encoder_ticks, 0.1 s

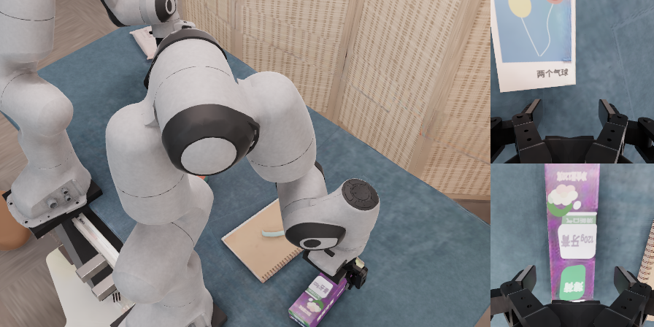R joints -66 -1 33 -164 6 163 92, 292 -445 69, 1 3 -100, -6 100 3, 85. L joints 9 24 7 -127 -25 129 23, 458 325 49, -23 -36 -91, -49 -76 42, 62. Camera -227 -674 1131, 44 44 -78, 71 -70 1
1300,2038,2421,177,2122,3904,3095,85,2149,2322,2128,606,1765,3511,2307,62

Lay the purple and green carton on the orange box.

1284,2110,2364,167,1872,3981,3262,85,2148,2322,2128,606,1765,3511,2307,62
